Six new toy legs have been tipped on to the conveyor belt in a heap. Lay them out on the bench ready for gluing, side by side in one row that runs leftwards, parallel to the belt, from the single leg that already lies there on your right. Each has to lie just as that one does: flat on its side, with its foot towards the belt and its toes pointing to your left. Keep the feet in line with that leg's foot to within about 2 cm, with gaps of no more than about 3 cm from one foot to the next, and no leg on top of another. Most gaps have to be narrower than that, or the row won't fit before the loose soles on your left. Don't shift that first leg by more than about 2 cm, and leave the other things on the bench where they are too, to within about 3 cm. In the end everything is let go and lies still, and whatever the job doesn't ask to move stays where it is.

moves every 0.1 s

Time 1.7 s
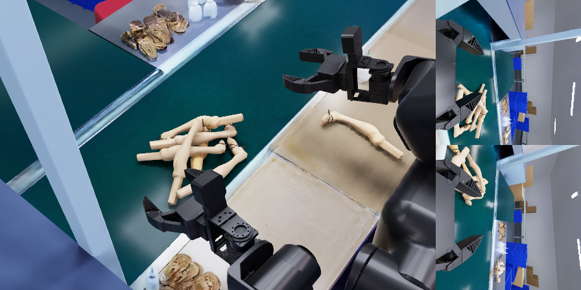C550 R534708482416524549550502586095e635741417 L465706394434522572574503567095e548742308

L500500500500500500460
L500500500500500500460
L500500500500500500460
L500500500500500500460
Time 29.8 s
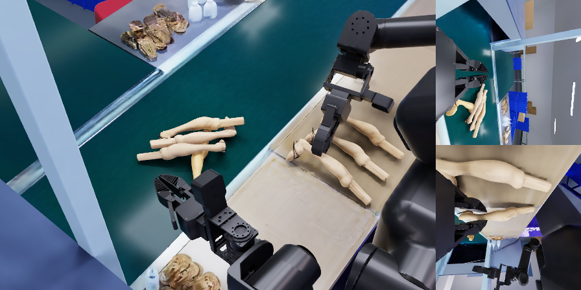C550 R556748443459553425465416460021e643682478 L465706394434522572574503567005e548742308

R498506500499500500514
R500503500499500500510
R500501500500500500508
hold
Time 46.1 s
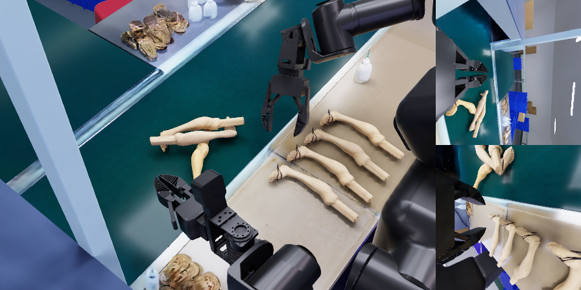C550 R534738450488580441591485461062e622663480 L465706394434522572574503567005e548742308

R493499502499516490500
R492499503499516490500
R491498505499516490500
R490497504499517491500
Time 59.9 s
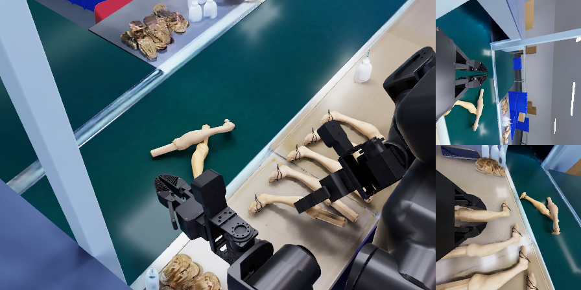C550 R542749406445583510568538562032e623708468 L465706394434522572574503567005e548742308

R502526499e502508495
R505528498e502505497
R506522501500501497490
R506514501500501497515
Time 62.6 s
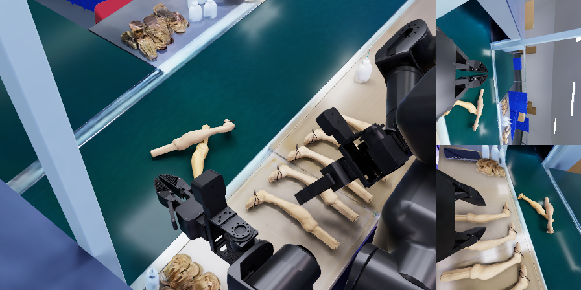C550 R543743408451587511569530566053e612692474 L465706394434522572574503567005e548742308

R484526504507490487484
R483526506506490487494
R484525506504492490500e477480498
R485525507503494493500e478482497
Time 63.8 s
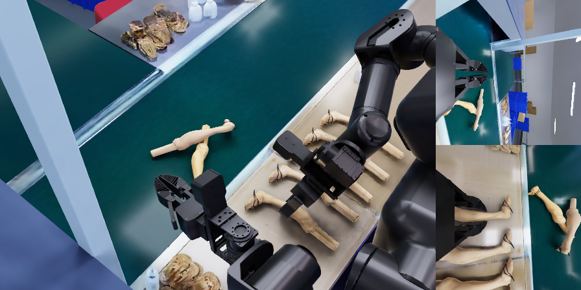C550 R535759410467593512562512578027e600684472 L465706394434522572574503567005e548742308

R502498503500503499490
R504494504501505499490
R505496503501506499490
R504499501501505500490e490490498
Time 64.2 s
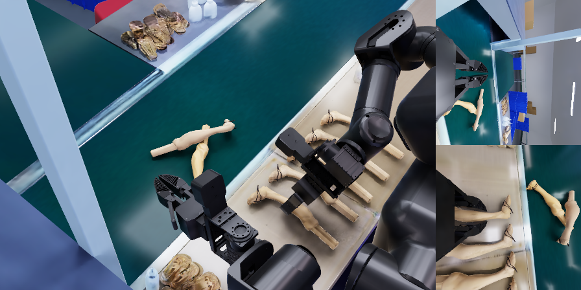C550 R537759412469594516567510573027e600684472 L465706394434522572574503567005e548742308

R502502501e488485498
R501502501
R500502500500500500516
R500500499499500500516
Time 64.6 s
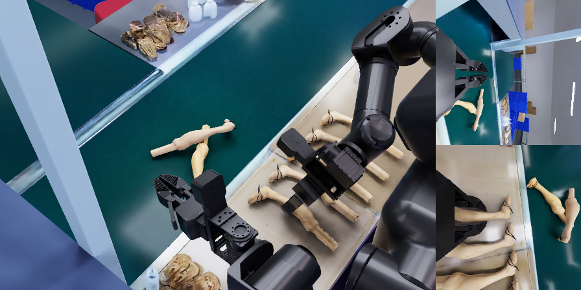C550 R538759412469594517568509572032e597681472 L465706394434522572574503567005e548742308

R500500499500500500515
R500500500500500500507
hold
hold
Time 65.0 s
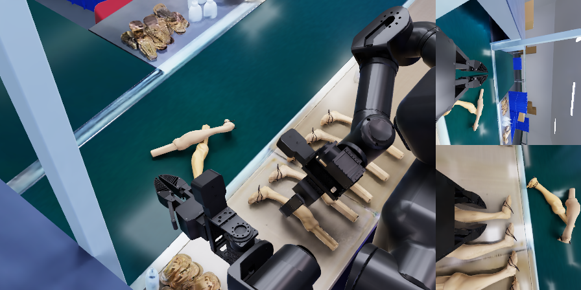C550 R538759412469594517568510572042e597680472 L465706394434522572574503567005e548742308

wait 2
R500482501
R500464502
R495450502500500501520e500463505
R494446503500500501520e500458504
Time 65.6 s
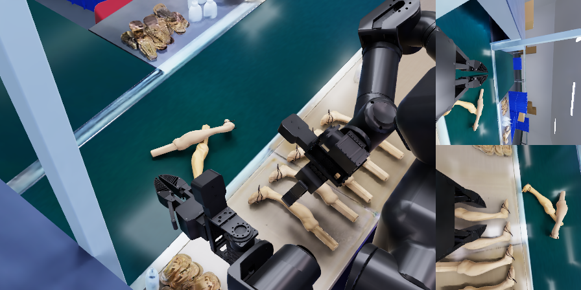C550 R538746413471594516569509572052e598673473 L465706394434522572574503567005e548742308

R493464503500500502516
R496487501500500501506
hold
hold
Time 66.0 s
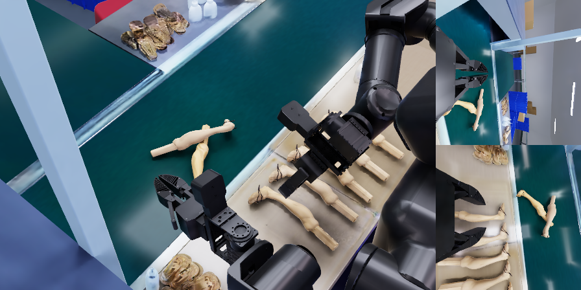C550 R537740414470594516568510572062e599667474 L465706394434522572574503567005e548742308

hold
R489500510499494501500
R478500520498488501500
R477498524499492502500
R477497523499492502500
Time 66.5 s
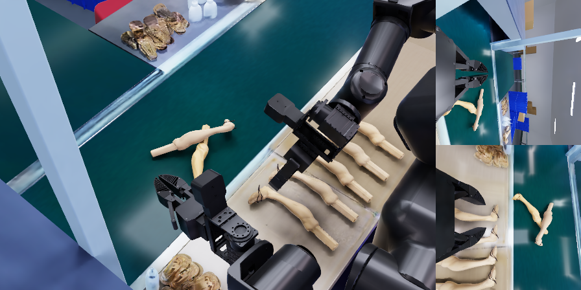C550 R530740419467594509557512581062e605664477 L465706394434522572574503567005e548742308

R475499523498488502500e512489504
R476498524498491502500
R478499525499491502500
R476500525499489503500
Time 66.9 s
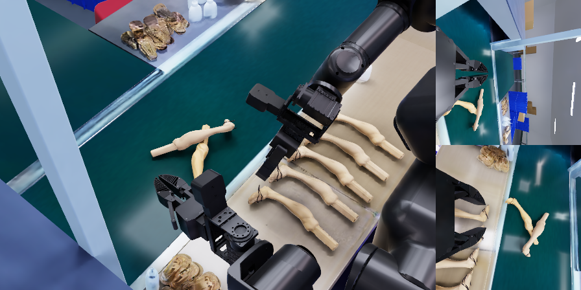C550 R520740427463593500542517589062e608661477 L465706394434522572574503567005e548742308

R477499525499492503500
R477499524499491503500
R474500525499488504500
R477500524500491503500e494503498
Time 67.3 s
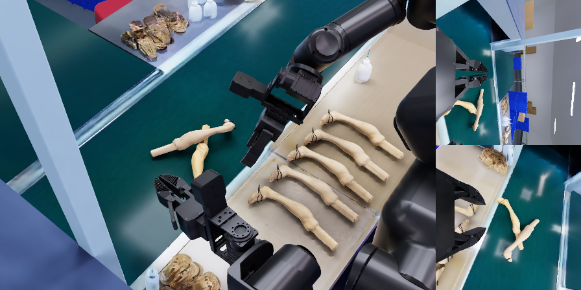C550 R511739436459591492526520594062e606659477 L465706394434522572574503567005e548742308

R478500524500491503500e492505498
R474499523499488505500
R477499523500491504500
R477499522500491504500
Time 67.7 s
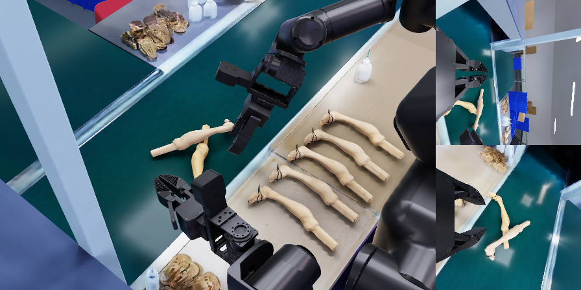C550 R502739444456588484510522597062e602660475 L465706394434522572574503567005e548742308

R474499523499489506500
R478499523500492505500
R479500522500492504500
R477500520500490505500
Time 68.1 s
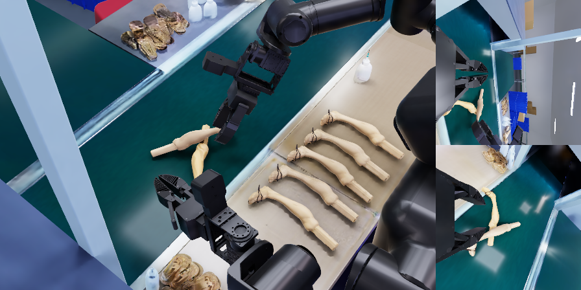C550 R492739452452585476493524597062e597660473 L465706394434522572574503567005e548742308

R480501522500492505500e488507494
R489502513500495502500e493507497
R491501510500496502500
R488499509500495503500
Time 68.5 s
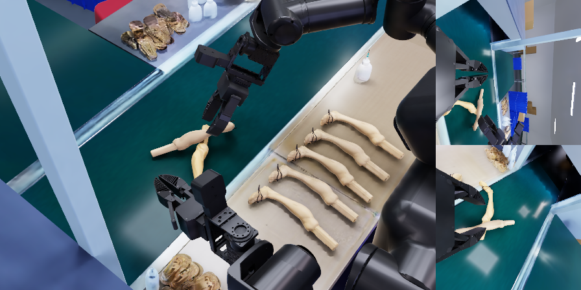C550 R487738458451582471483523596062e593662471 L465706394434522572574503567005e548742308

R489501511500496503500
R492502509501497502500
R494502508501498502500
R495502506500498502500
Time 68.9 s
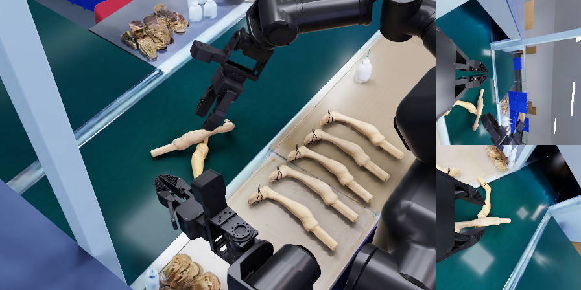C550 R484738461449581470479523595062e591662470 L465706394434522572574503567005e548742308

R495502506500498501500
R495502506501497501500
R494501506501497501500
R497502505
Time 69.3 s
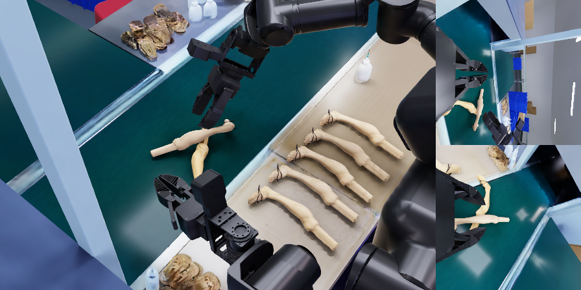C550 R482738463449580467475522594062e589662469 L465706394434522572574503567005e548742308

R499502503
hold
hold
hold
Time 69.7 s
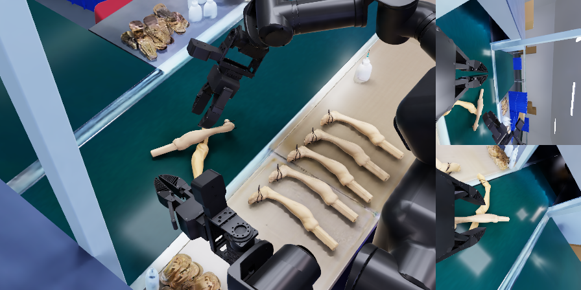C550 R482739463449580468475522594062e589663469 L465706394434522572574503567005e548742308

hold
hold
R497514498499500500483
R494529496498501500483
R496530496498501499487
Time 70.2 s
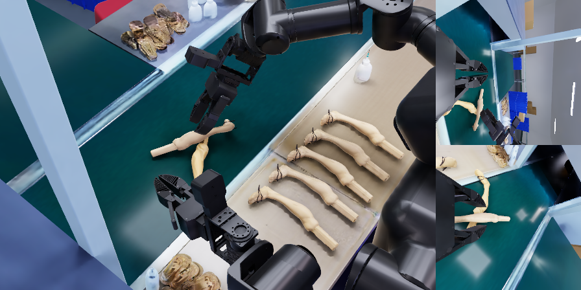C550 R480744462449579467475523594050e587666468 L465706394434522572574503567005e548742308

R494523496499501499495
R489518494
R490517492
R493513495
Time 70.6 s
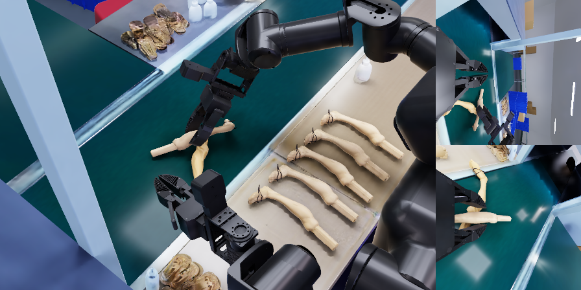C550 R476753459449579466476524594046e582671464 L465706394434522572574503567005e548742308

R497506499499500500460
R500502500499500500460
R500500502500500500464
R500500501501500500468
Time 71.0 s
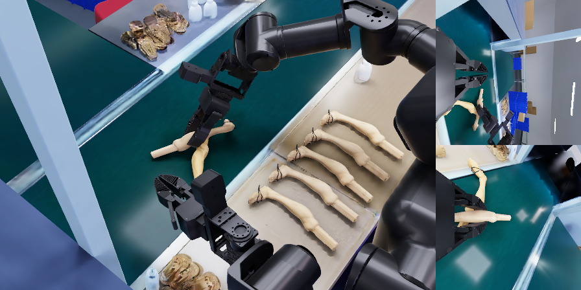C550 R476754459449579466475525594033e581672463 L465706394434522572574503567005e548742308

R500500501501500500468
R500500500500500500468
R500486501
R500472501
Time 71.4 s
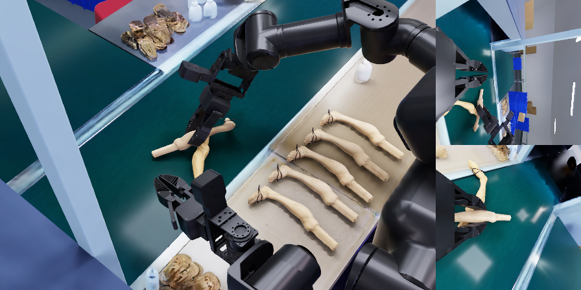C550 R477751460450580466476525594033e582671463 L465706394434522572574503567005e548742308

R503454494
R506447486e517479514
R504465489e512490509
R498485493
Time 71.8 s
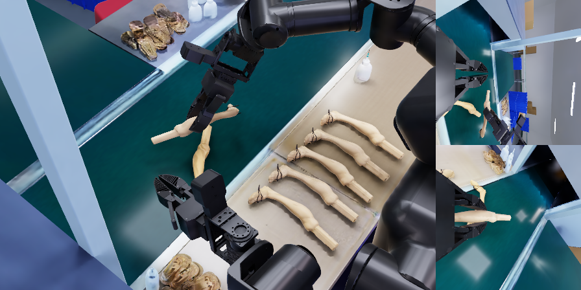C550 R478737457449579466476525594033e586664467 L465706394434522572574503567005e548742308

R500499498
hold
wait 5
R507500491503493500490
R514501481506485500490
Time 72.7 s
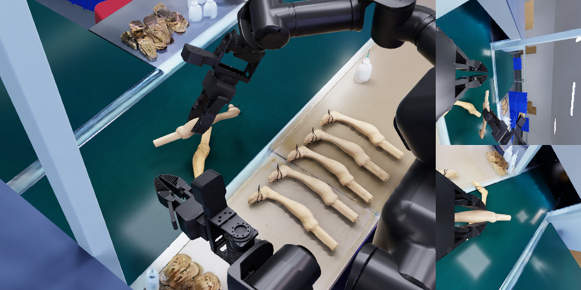C550 R480737454452580465469522593033e587664468 L465706394434522572574503567005e548742308

R517501475506481501490
R519502476506481501490
R520503477505481500490
R519502476505480500490
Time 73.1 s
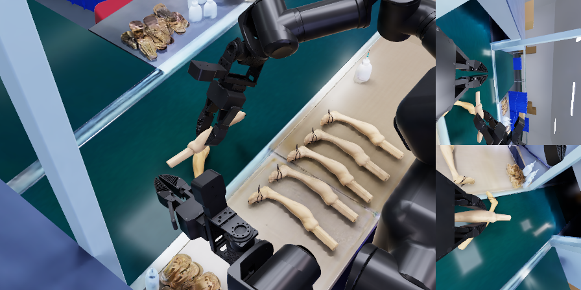C550 R487737444461583459445514582033e590661469 L465706394434522572574503567005e548742308

R518502477504481501490
R518502477504481502490e507501504
R519503477503481502490e507503505
R519502474501480502490
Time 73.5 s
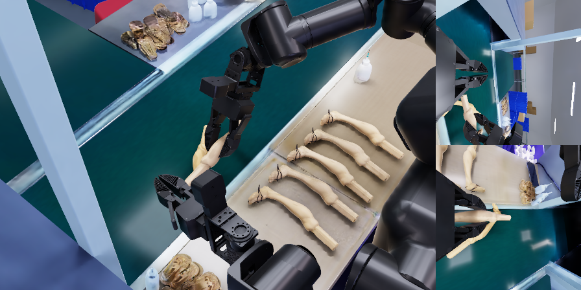C550 R495738435471584454424508564033e592660471 L465706394434522572574503567005e548742308

R519502476502480502490
R519503478502481502490
R519502477501481503490
R520503478501481503490
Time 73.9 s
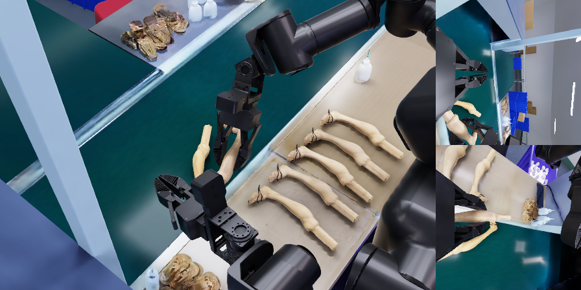C550 R502739426481584449409503540033e594660471 L465706394434522572574503567005e548742308

R520503477500481503490
R519503477499481503490
R519504478499481503490e502511502
R520505478499481503490e501513502
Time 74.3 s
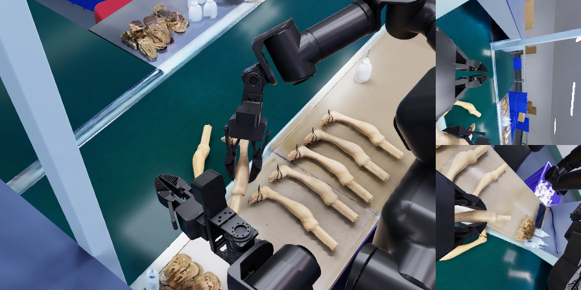C550 R509740417491583445401498513033e594662472 L465706394434522572574503567005e548742308

R519503475497481504490
R518502476497481505490
R519503477496481505490
R519504476496481504490
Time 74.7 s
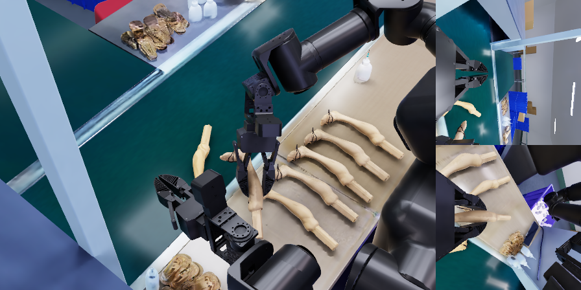C550 R517740407501580440401491486033e594666472 L465706394434522572574503567005e548742308

R519506477496482504490
R518506478496482505490
R518506478495483505490
R517506477494483505490e495521495
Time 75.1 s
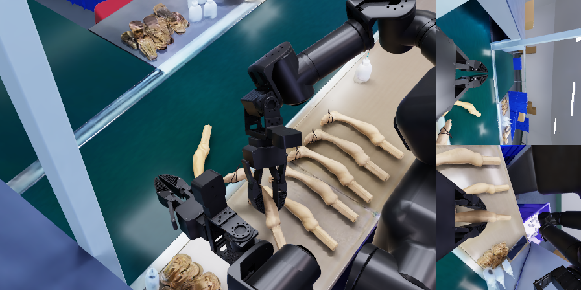C550 R524742397511577437409481462033e592672470 L465706394434522572574503567005e548742308

R517508478493483506490e494525493
R516510478493483506490
R515515482493483506490
R512519484492483506490
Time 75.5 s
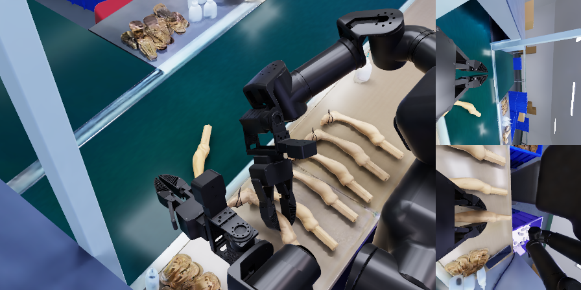C550 R531746389520571433424468443033e588681467 L465706394434522572574503567005e548742308

R507525491494488504490
R502526496496493503490
R499521500498497501490
R499515500
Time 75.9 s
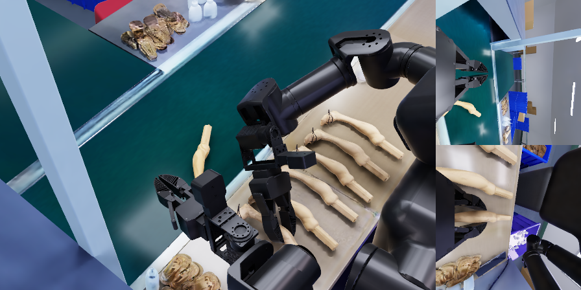C550 R532755387524569432431463438033e585689462 L465706394434522572574503567005e548742308

R500508500500500500514
R500503500500500500513e502506499
R500501500500500500512
R500501500500500500505
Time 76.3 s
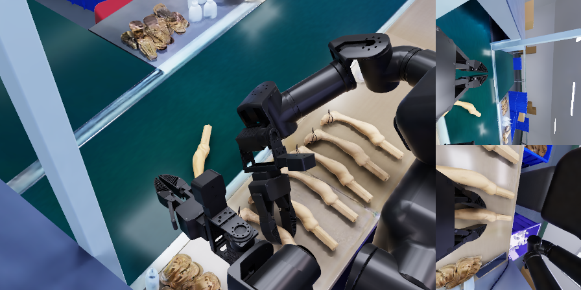C550 R532756387524568431431462438044e585691461 L465706394434522572574503567005e548742308

hold
hold
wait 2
R505486507
R509471513
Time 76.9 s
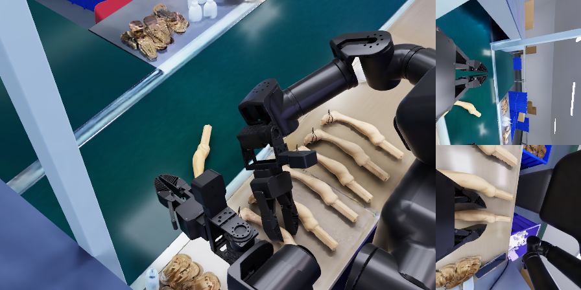C550 R534753389525569432431463438045e587689463 L465706394434522572574503567005e548742308

R505457514500501500518
R501451511500500500518
R499468506500500501514
R498489501500500501505e503500502
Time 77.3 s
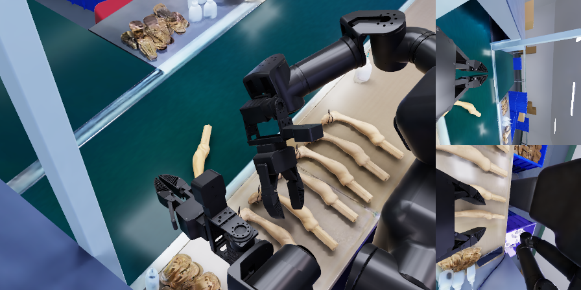C550 R534740393524569432431463438062e590681468 L465706394434522572574503567005e548742308

Re502506500
hold
hold
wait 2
R488501510505505500500
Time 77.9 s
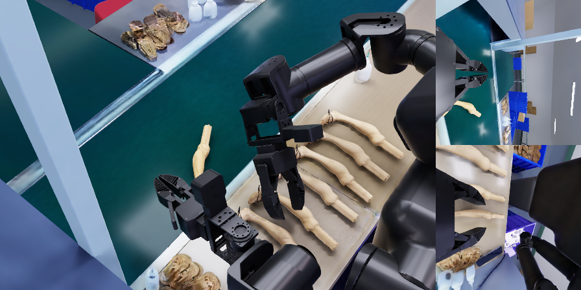C550 R534740393525569432431463438062e590682468 L465706394434522572574503567005e548742308

R476502519510509501500
R478500516509507501500
R478500516508508501500
R474502520510510501500
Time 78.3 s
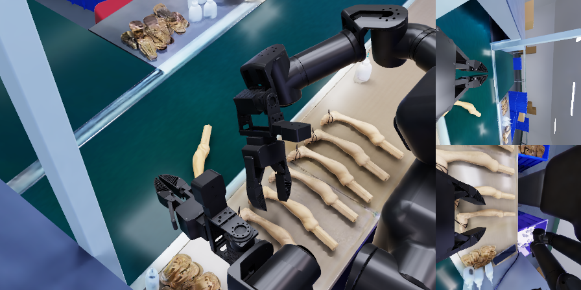C550 R524740401515579440423471443062e589678468 L465706394434522572574503567005e548742308

R478501517508508501500
R478502517508509502500
R474504520510511502500
R480501516508508502500e498498499
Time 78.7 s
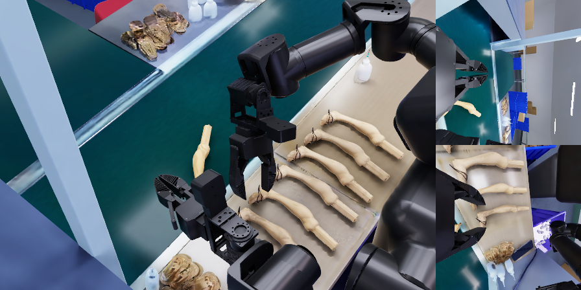C550 R514741408506586449416476450062e588673468 L465706394434522572574503567005e548742308

R479501515507508502500e498500499
R475502518508511502500
R478500515507509502500
R478500515506509503500
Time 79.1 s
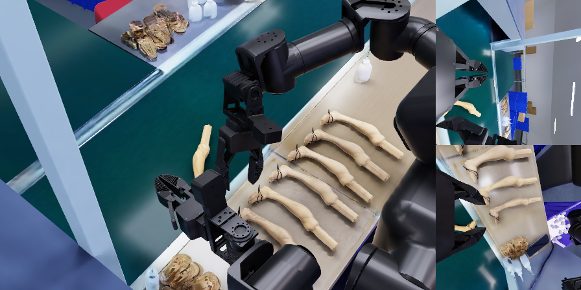C550 R507742414498590457412478458062e587672467 L465706394434522572574503567005e548742308

R474503520508511504500
R479502517507509503500
R480501515506509503500
R478502517506510504500
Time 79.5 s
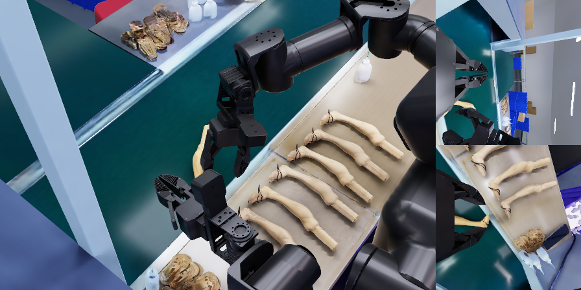C550 R496743422487594468407477471062e586670466 L465706394434522572574503567005e548742308

R479502516505509504500
R489501508503505502500e497504498
R491501507503504501500e498505498
R490501506502505502500
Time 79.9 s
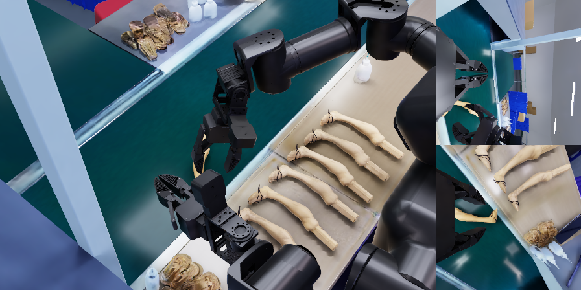C550 R491743427481595475406475478062e585671466 L465706394434522572574503567005e548742308

R489501507502505502500
R491501506501504502500
R492501504501503501500
R494501505502503501500
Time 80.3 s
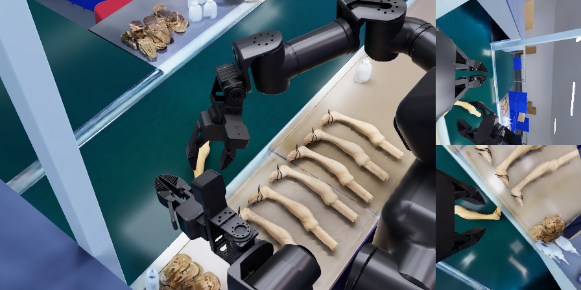C550 R487743429477595478405473482062e584671465 L465706394434522572574503567005e548742308

R494501504502502501500
R494501504501502501500
R494501504501502501500
R497501503
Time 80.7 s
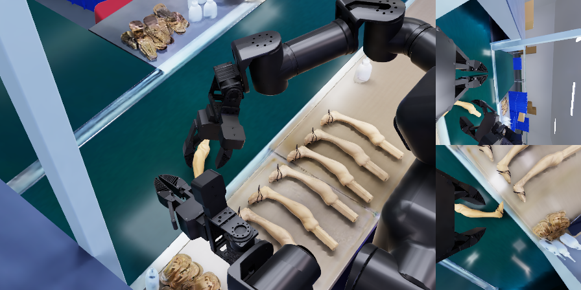C550 R485743431476595480405472484062e583671464 L465706394434522572574503567005e548742308

hold
hold
hold
R499516499501500501468
R498530499501500501468
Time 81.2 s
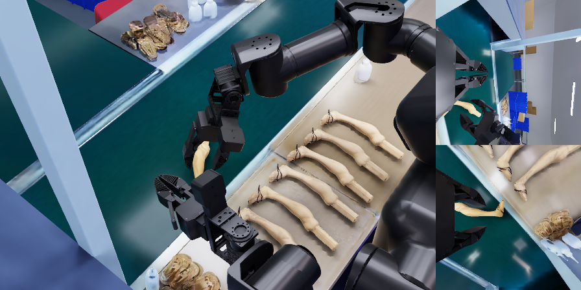C550 R484747431474595482406471484047e582672464 L465706394434522572574503567005e548742308

R501532498501500499475
R498527498500500499492
R495525496
R497522497
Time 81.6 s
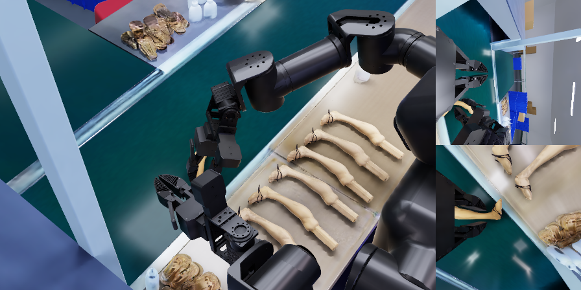C550 R483757430475595482405472484031e580677461 L465706394434522572574503567005e548742308

R498516497
R498508498500500500469
R500504499500500500469
R500501500500500500478
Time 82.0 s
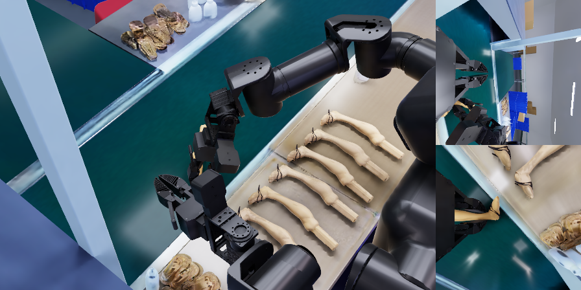C550 R482760429474595482406471484020e579679460 L465706394434522572574503567005e548742308

R501501500500500500482
R501501500500500500482
R501501500500500500482
R501489500
R501477500
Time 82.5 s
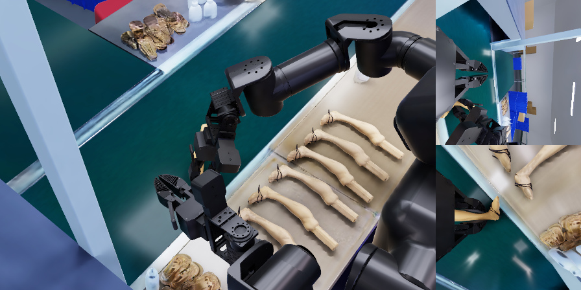C550 R483758429475595482405472484020e580678461 L465706394434522572574503567005e548742308

R502461493e506489507
R505454486e507487509
R503470488
R500487495
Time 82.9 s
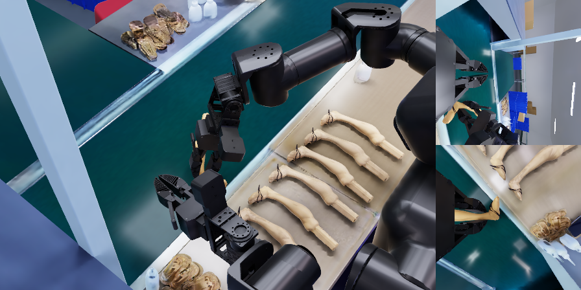C550 R484746426474595482406471484020e582674463 L465706394434522572574503567005e548742308

R501498500
hold
R500499499
R500499499
